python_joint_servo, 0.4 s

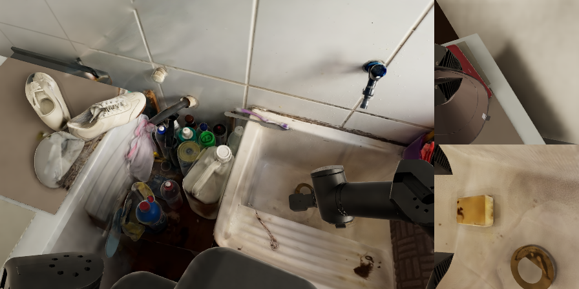R joints 78 -165 -29 -97 -43 50 26, 453 -277 -186, 15 -40 -90, 94 33 1, 89. L joints -34 142 -50 -72 135 66 23, 90 829 301, 2 59 -80, 84 -44 -30, 8. Camera 106 32 751, 43 15 -89, 32 -95 0
right.servo_j([1.360, -2.881, -0.515, -1.691, -0.753, 0.865, 0.454])
right.gripper.move(0.089)
left.servo_j([-0.594, 2.477, -0.870, -1.257, 2.351, 1.151, 0.401])
left.gripper.move(0.008)

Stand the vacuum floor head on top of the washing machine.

right.servo_j([1.389, -2.865, -0.534, -1.683, -0.699, 0.885, 0.484])
left.servo_j([-0.606, 2.477, -0.877, -1.271, 2.354, 1.137, 0.414])
left.gripper.move(0.000)
